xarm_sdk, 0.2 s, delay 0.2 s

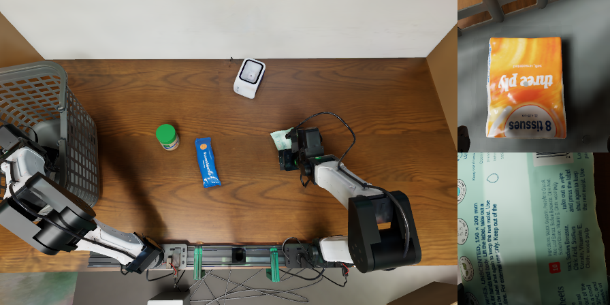R 324 -198 26, 45 8 -89, 15 -99 -1, 71. L 254 605 95, 7 47 -88, 99 -13 1, 77. Camera 19 18 871, 35 0 -94, -1 -100 0
right.set_servo_cartesian([323.6, -198.5, 26.3, -179.4, -27.3, 8.6])
right.set_gripper_position(623)
left.set_servo_cartesian([253.6, 605.0, 94.5, 179.7, -28.4, 82.5])
left.set_gripper_position(669)

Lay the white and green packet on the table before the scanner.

right.set_servo_cartesian([319.3, -199.7, 19.9, -179.6, -26.1, 8.7])
right.set_gripper_position(584)
left.set_servo_cartesian([250.3, 610.2, 95.3, 180.2, -29.3, 83.1])
left.set_gripper_position(663)
